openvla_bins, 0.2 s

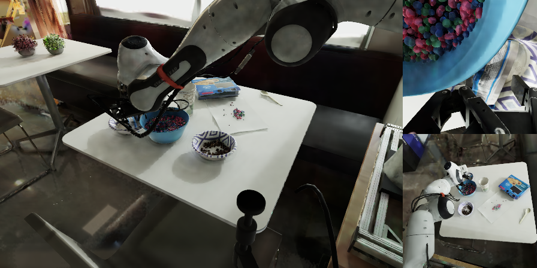R -270 -54 937, -26 57 78, -84 26 -47, 56. Camera 525, 0 -82 -57

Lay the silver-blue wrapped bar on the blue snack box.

130 132 130 128 128 128 159
